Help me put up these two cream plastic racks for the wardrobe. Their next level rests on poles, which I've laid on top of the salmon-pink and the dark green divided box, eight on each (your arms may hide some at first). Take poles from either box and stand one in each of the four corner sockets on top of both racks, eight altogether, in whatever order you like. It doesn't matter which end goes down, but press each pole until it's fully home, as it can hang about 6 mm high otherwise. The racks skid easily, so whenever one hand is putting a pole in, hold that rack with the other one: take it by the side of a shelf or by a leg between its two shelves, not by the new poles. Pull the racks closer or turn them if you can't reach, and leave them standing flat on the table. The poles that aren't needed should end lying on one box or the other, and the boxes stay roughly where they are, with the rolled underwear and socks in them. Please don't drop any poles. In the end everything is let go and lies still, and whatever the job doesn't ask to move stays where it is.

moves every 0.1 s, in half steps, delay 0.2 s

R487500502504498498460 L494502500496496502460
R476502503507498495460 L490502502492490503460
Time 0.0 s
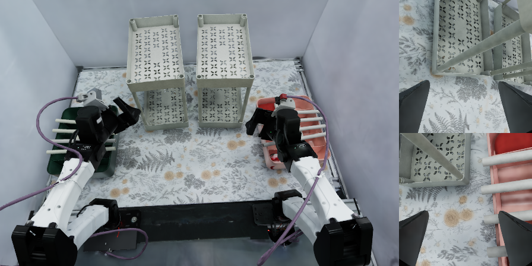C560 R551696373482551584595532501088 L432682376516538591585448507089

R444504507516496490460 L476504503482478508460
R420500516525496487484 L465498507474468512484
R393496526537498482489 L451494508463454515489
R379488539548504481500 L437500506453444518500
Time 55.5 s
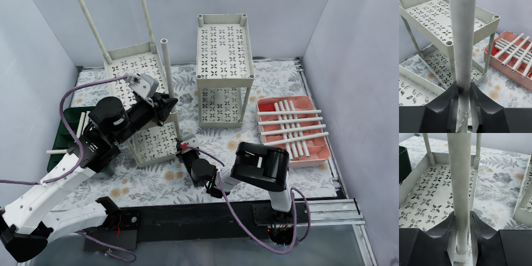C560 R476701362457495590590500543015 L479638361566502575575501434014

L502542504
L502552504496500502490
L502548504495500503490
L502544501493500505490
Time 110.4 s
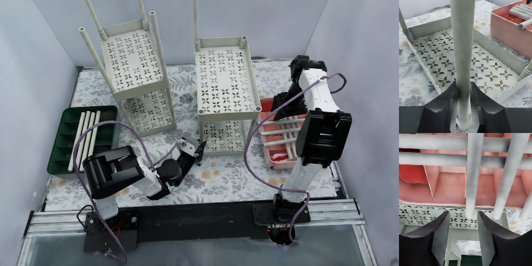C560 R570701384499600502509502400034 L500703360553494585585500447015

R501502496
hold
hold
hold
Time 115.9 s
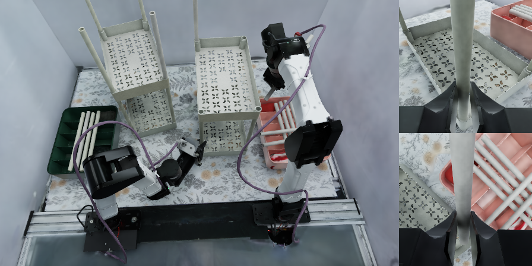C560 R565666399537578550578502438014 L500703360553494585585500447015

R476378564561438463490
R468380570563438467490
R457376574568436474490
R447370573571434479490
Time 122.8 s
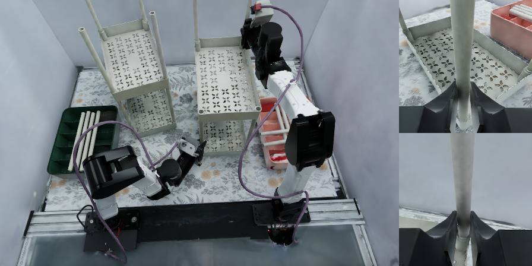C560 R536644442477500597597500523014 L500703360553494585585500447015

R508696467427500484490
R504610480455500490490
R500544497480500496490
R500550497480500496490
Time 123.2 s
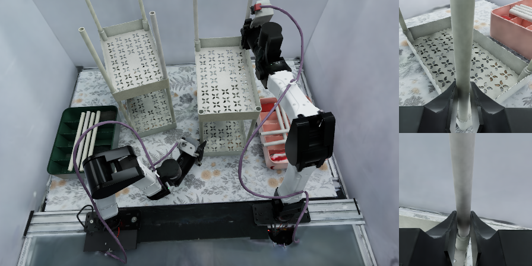C560 R536644442477501597597500523014 L500703360553494585585500447015

R500552497477500496490
R500554497477500496490
R500554497477500496490
R500554497477500496490
R500554497477500496490
R500554497477500496490
R500554497477500496490
R498524499493500499490
R500494500506500502490
R500496500506500502521
R500500500503500503521
R500500500502500501519
R499468502510500504500
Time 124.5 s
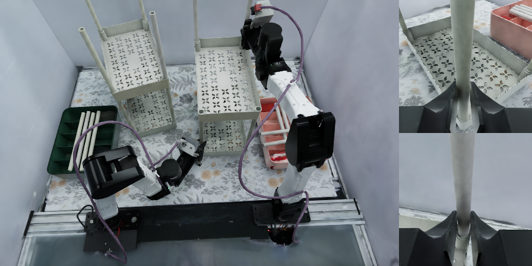C560 R536649442477504597597500523032 L500703360553494585585500447015

R499450502516500506500
R499450502516500506500
R499450502516500506500
R502448491517500504500
R504450480516500503500
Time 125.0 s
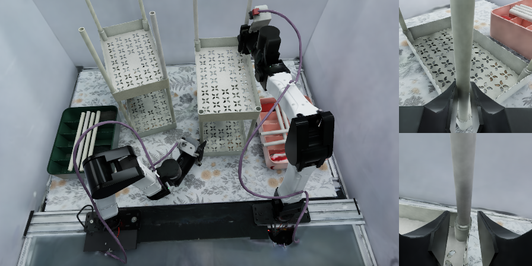C560 R536651442477507597597500523034 L500703360553494585585500447015

R515452449509502502500
R524456417
R542452396496512499500
R556454390484522497500
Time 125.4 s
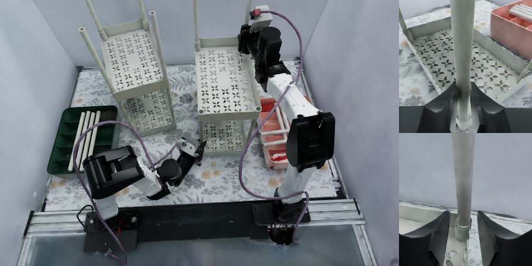C560 R538648436477505597597500523034 L500703360553494585585500447015

R569478399467536495500
R581516409449548495500
R583548419436554498500
R583556419432558499500
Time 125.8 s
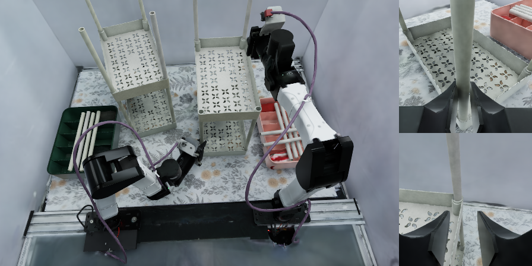C560 R545642423488512599599501512034 L500703360553494585585500447015

R583564413431562504500
R579572412428564507500
R572588411429564512500
R567600410427564514500
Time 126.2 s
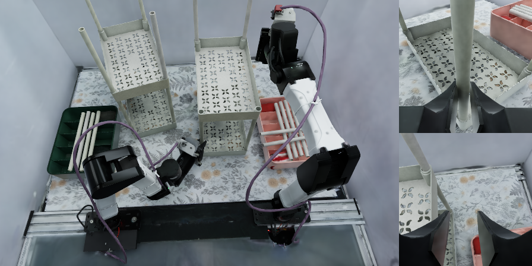C560 R556647413514542589598505482034 L500703360553494585585500447015

R562604403430566519500
R559594401435568520500
R555588400441570526500
R554584398445570527500
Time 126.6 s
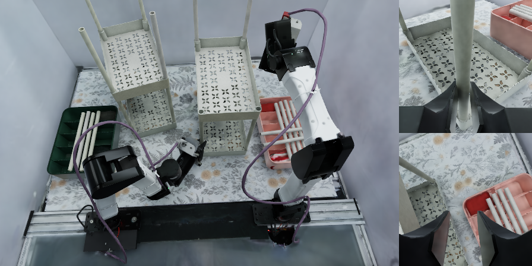C560 R561659405528567569591505459034 L500703360553494585585500447015

R545580399448570529500
R535576401453570533500
R526574406456568539500
R517574407461568543500
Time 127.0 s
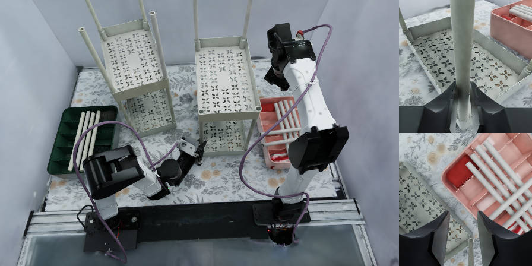C560 R568672394535585540572503431034 L500703360553494585585500447015

R513582405462568547500
R506586405462566550500
R501576411471562549500
R496562419481558547500
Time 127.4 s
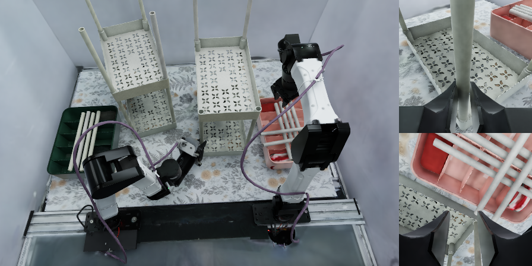C560 R572687382522597511541501409034 L500703360553494585585500447015

R491556437490548539500
R490554454497538534500
R489544472499524526500
R490534484500514518500
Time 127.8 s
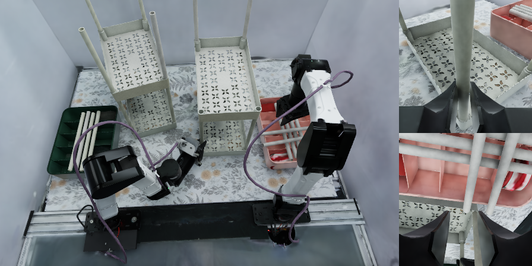C560 R572698373505600500518499402034 L500703360553494585585500447015

R494514492502506510500
R495502490500504506500
R497496485
R499494480
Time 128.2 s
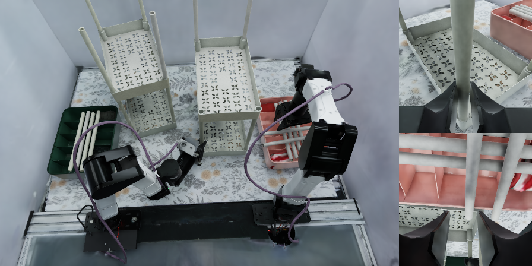C560 R572702374500600503515503401034 L500703360553494585585500447015

R498494477494502500500
R500494476494502500500
R500494476494502500500
R500496479493500502500
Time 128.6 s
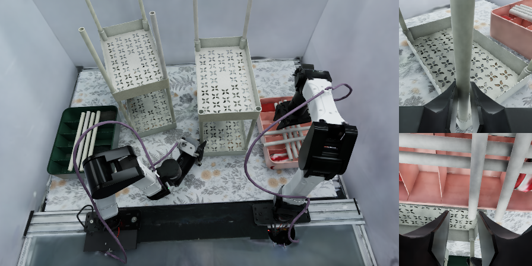C560 R571702374500600504514504401034 L500703360553494585585500447015

R500498484494500500500
R501500490
R498502496
hold
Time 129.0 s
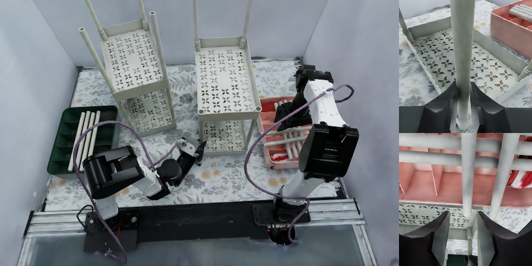C560 R572701372499600501513502401034 L500703360553494585585500447015

hold
hold
R498512499
R498522499
R497538500
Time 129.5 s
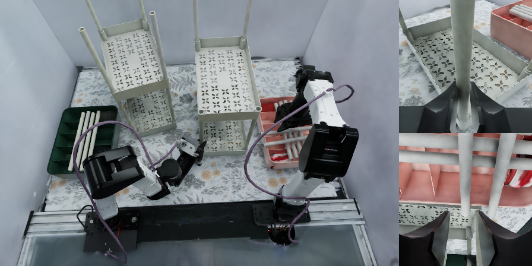C560 R571701371499600501513501401034 L500703360553494585585500447015

R498544509
R500542516507500498500
R501536520508500499500
R503530524510500498500
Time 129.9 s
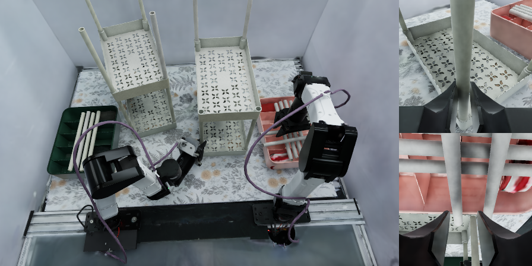C560 R571708368498600497513497401034 L500703360553494585585500447015

R503530521508500499500
R501530520507500498500
R503530518506500500500
R501522517
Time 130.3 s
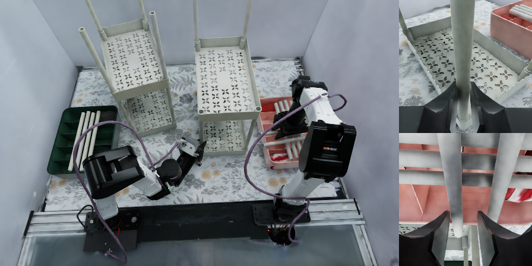C560 R571712369499600498513499401034 L500703360553494585585500447015

R501516517
R500506516
R500502513
R500502513503500500467
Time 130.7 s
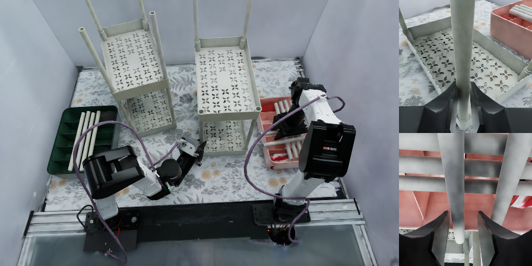C560 R571713370499600500513500401034 L500703360553494585585500447015

R500502513503500500467
R498502511503500500479
R501502511503500500487
R501502511503500500487
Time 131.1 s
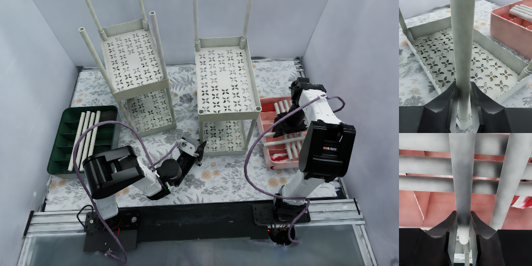C560 R571713370499600500513500401014 L500703360553494585585500447015

R501502511503500500487
R499502510
R499502510
R501500508
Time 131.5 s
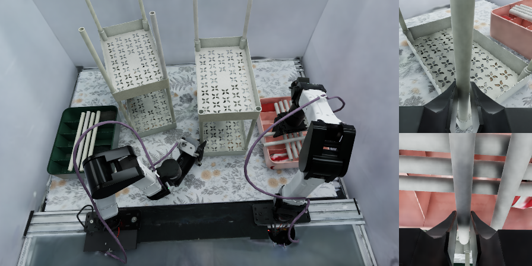C560 R571713370499600501513501401014 L500703360553494585585500447015

R500500506
R502500504
R500500503
R500500503
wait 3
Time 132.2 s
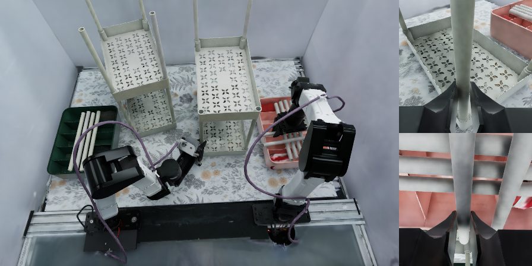C560 R571713370499600500513500401014 L500703360553494585585500447015

hold
R500488503
R500476503
R499446502501498493490
R496420499502494489490
R498396493502480476490
R503386487502468464490
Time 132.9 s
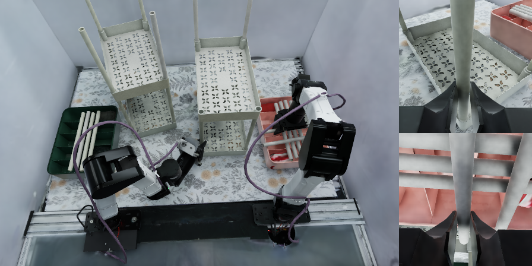C560 R571707375501600504514504401014 L500703360553494585585500447015

R513384482505454454490
R524388478508442448490
R526396470509434447490
R524394466515430446490
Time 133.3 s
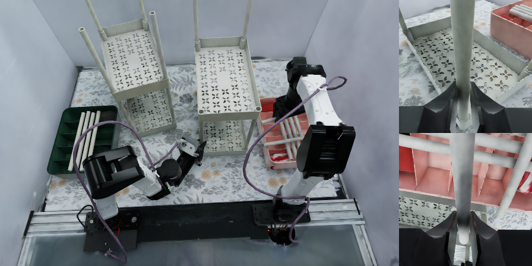C560 R570694378514598511531506405014 L500703360553494585585500447015

R514392462520428449490
R509388463526426451490
R500390460532426454490
R496392462535426456490
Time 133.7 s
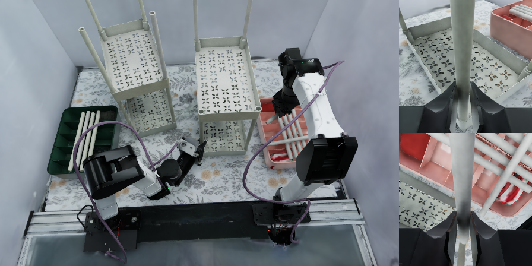C560 R569681375526593526562504422014 L500703360553494585585500447015

R488396465540428460490
R483404464540428463490
R476414466542430467490
R471416467545430470490
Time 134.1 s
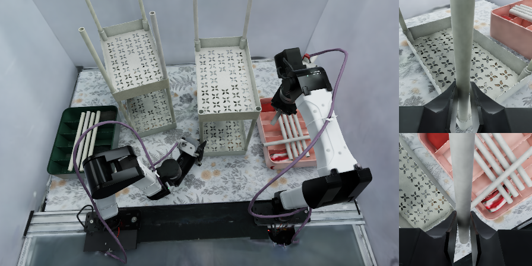C560 R564665369525582552586506450014 L500703360553494585585500447015

R462414470548430475490
R455410472550430479490
R447410475551432486490
R436414476552430492490
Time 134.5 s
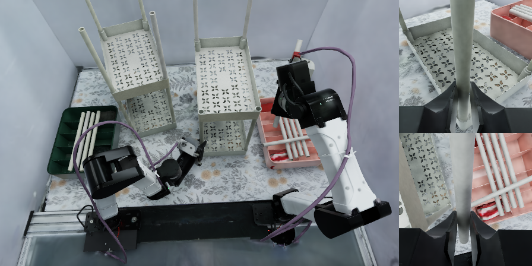C560 R557653362509567574599504484014 L500703360553494585585500447015

R425416477552430498490
R416412478556428503490
R406408480557428510490
R399406479559428514490
